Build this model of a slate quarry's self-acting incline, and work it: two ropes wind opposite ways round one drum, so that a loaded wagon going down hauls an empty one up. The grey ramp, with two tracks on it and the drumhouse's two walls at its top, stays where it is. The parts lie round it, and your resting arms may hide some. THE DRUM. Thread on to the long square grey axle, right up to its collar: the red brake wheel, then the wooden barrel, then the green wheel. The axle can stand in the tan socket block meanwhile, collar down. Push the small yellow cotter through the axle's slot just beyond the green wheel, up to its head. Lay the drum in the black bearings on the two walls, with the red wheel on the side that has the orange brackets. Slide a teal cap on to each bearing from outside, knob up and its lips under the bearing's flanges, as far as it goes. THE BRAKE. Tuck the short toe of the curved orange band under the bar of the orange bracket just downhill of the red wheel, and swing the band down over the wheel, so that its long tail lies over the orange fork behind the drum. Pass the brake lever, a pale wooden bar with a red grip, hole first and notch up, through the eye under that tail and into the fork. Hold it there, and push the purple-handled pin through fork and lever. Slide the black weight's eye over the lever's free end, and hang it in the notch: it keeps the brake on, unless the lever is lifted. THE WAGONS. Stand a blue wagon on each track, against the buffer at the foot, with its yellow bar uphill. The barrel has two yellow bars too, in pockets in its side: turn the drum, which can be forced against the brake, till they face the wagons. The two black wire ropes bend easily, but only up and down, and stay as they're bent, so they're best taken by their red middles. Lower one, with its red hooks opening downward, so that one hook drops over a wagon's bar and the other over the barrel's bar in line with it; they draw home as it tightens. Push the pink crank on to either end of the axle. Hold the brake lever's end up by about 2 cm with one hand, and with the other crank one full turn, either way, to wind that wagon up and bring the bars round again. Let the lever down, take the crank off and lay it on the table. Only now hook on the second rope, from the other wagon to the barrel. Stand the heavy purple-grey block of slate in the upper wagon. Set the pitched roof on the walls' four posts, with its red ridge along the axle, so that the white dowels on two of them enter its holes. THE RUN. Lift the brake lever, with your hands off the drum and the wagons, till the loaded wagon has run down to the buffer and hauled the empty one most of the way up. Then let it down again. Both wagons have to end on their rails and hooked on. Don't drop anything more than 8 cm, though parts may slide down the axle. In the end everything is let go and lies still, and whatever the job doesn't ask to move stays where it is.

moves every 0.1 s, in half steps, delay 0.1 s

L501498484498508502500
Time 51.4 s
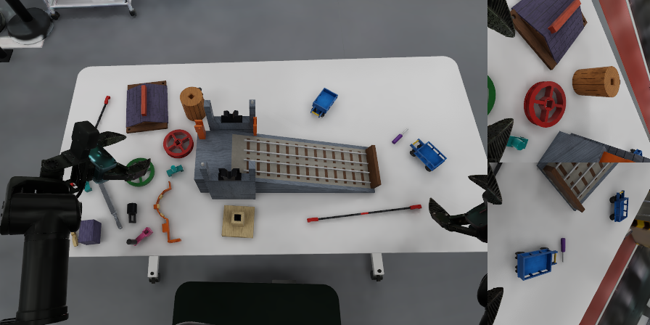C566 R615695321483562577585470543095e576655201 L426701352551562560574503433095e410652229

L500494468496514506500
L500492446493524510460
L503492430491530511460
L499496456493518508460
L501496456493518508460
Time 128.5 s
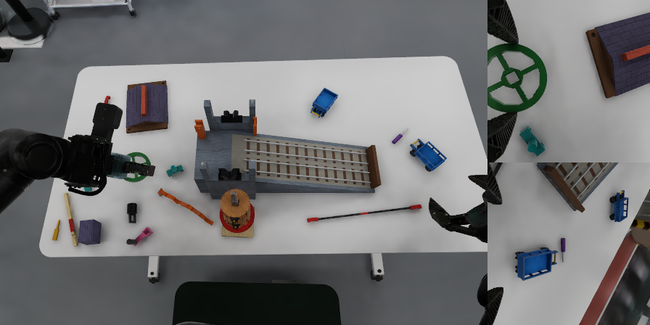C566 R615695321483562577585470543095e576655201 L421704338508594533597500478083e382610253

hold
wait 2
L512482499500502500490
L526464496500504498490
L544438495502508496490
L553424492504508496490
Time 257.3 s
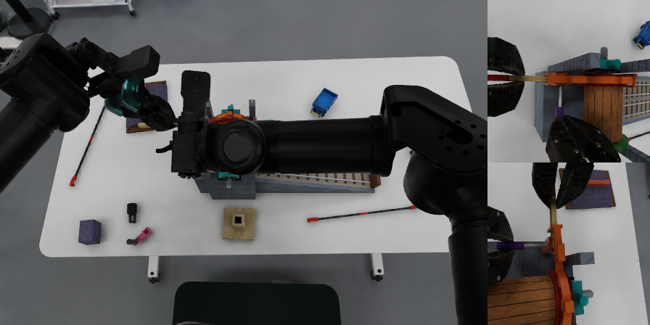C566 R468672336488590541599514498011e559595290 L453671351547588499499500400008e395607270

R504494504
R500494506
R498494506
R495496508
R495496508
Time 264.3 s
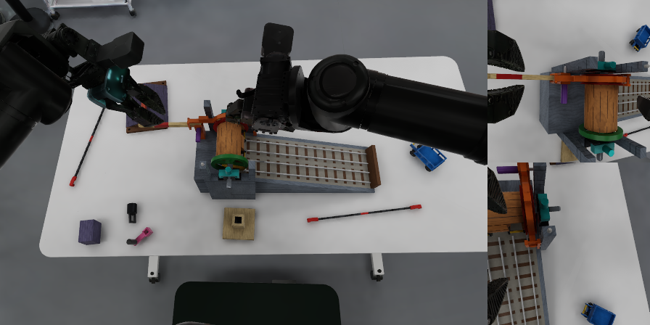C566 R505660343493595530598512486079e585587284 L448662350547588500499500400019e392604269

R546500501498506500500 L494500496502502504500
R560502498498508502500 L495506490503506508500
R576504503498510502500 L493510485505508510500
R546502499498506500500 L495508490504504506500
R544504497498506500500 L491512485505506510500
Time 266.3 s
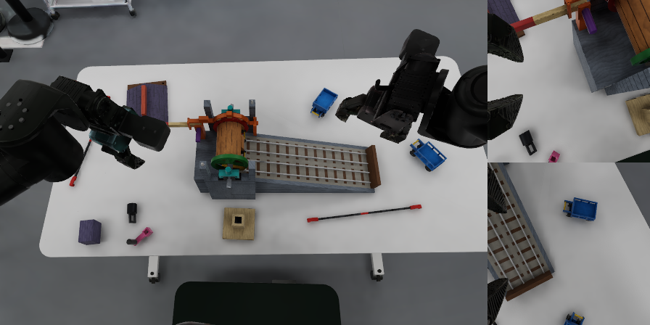C566 R563666342503597525589509455079e614587262 L438672333508599512463514408043e381600257

R546510499500510498500 L492516477505508510500
R558514496500512498500 L486518475509512515500
R577518495498516496500 L486522465511516517500
R548512497498510496500 L492516475507510511500
R546512497500512496500e509514485 L494516475505508510500
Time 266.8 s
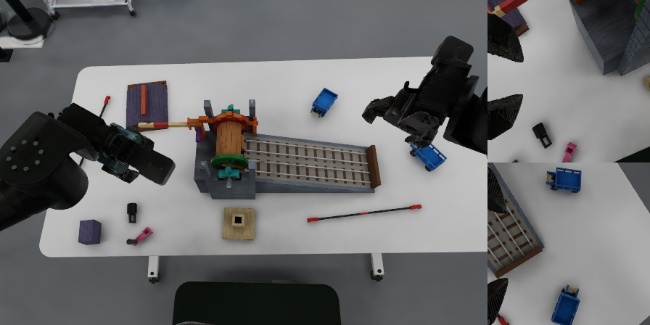C566 R576669342507597524584507447079e618587257 L436675327498598519453516413043e379600253

R560516496500514496500e512516479 L488516475509512513500
R575520495500518496500 L488522465511516515500
R546512499500512496500 L492516475507510511500e493510481
R544516499500512496500 L496516474505510508500
R558524498500514494500 L490516475509512513500
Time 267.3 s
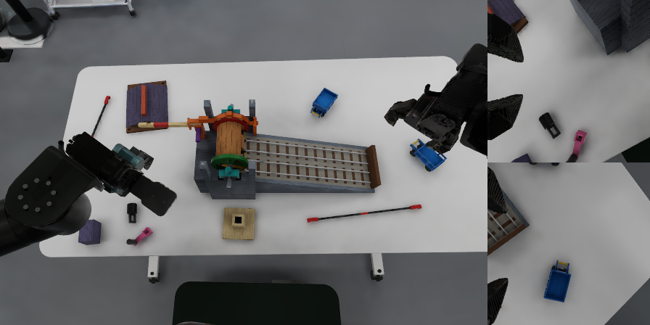C566 R590673341513596523578504437079e620590253 L433679321489596527442516420043e377601249

R573530495500518494500 L488522467511516515500
R544518497500512496500 L494516473505510508500
R542524497500512496500 L494516473505510508500
R552534500500516494500 L490516473511514513500
R562542496500518494500 L489524463509516513500
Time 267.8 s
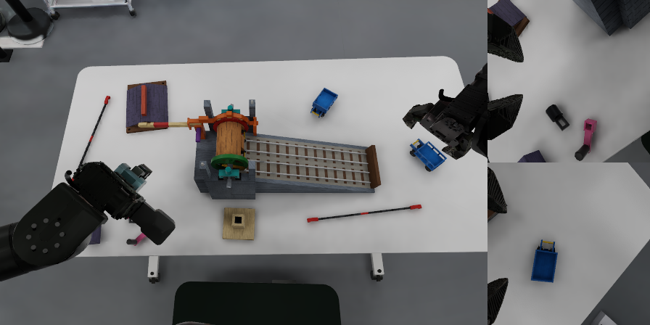C566 R603679341520595522569502428079e621591251 L430682317482591538432516429043e375602244

R554548500500518494500 L487528459513522515500
R548554501500518494500 L483530455515526519500
R530548502502512496500 L484538449513526519500
R520538499502508496500 L483536455515528519500
R510520499 L483536457513530519500
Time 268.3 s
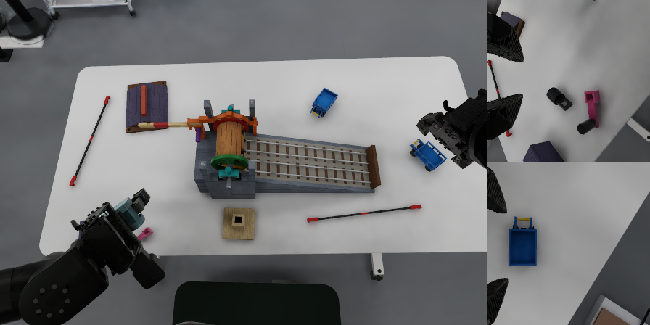C566 R615690341527594520558500419079e620595252 L426688309478580555416512448043e372602236

R502508500 L485534463511526515500
L488522475505516508500
L491522481505514508500
L495518492509518509500
L493522485507518509500
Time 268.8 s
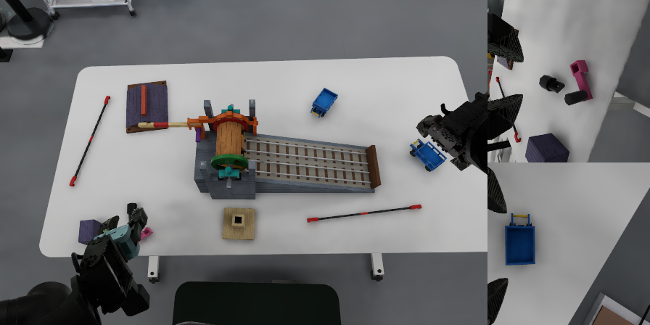C566 R615692341528594520557500418079e620596253 L423694304481572567406506467043e371602230

L495512490504510504500
L497512492504508504500
L498510498506512504500
L498516496506514504500
L498510496504508502500
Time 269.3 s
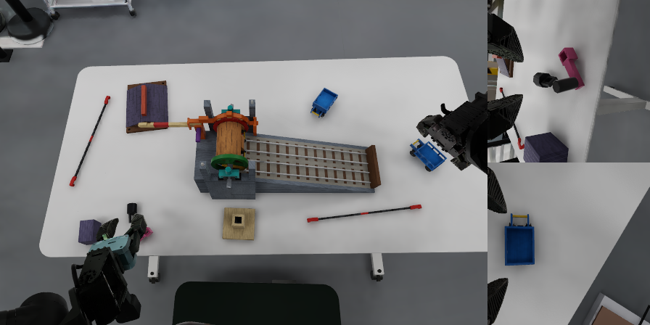C566 R616692341528594520557500418079e620596253 L421697303485567573402502478043e370602228

L498510496502506502500
L502508500504510502500
L502506498502506500500
L502504496
L504500496
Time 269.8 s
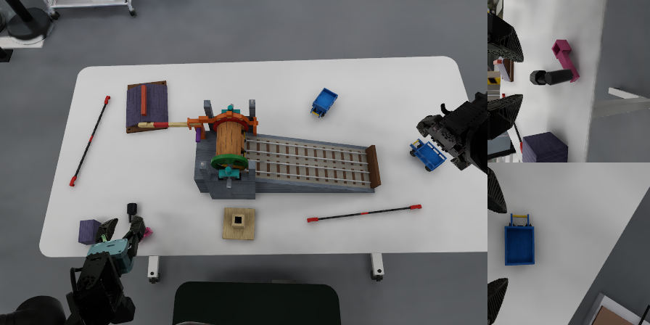C566 R616692341528594520557500418079e620596253 L420699303487565575401500483043e370602227

L504500496
L504500496
L504500498
L504500498
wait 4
L499514510
L496528522
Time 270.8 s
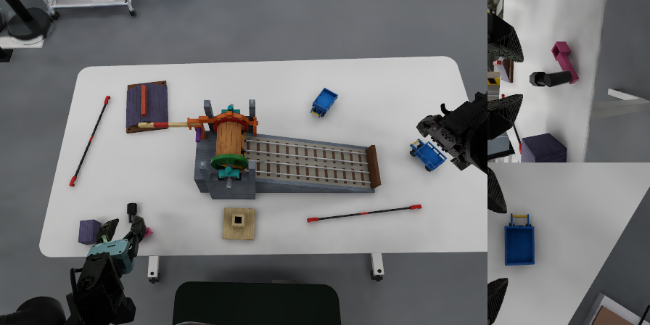C566 R616692341528594520557500418079e620596253 L421700303488565575401501483043e371603228

L494534528500502502500
L494530532
L494524528
L496518524
L497514520
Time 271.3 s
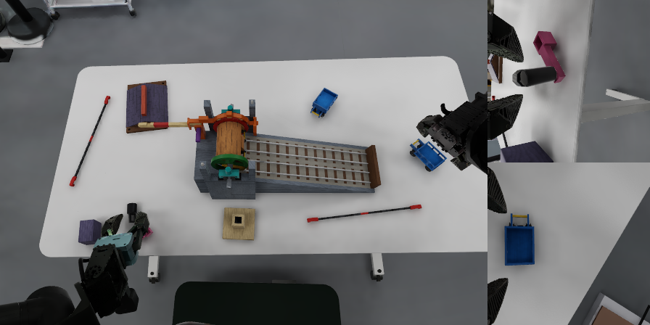C566 R616692341528594520557500418079e620596253 L420708308488565575401500484043e372607232

L499514518
L499506512502500500460
L499500508502500500460
L498498504502500500467
L500498504502500500477
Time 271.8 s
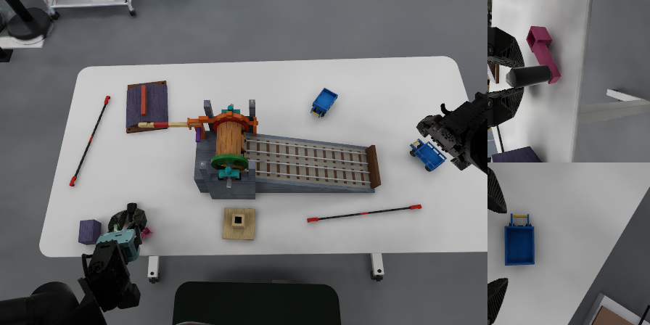C566 R616692341528594520557500418079e620596253 L420710310488565575401500484024e373609233

L500498504500500500477
L500498504500500500477
L500486504
L500472502
L498456504
